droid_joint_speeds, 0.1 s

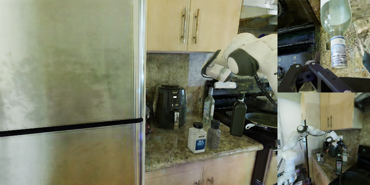R joints 34 27 -63 -106 54 157 -36, 698 -312 297, 61 -28 -74, 43 90 1, 75. Camera -167 661 530, 91 -36 -22, -37 -93 0

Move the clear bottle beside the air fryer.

[-0.13, 0.11, 0.09, 0.12, 0.09, -0.01, -0.03, 0.16]
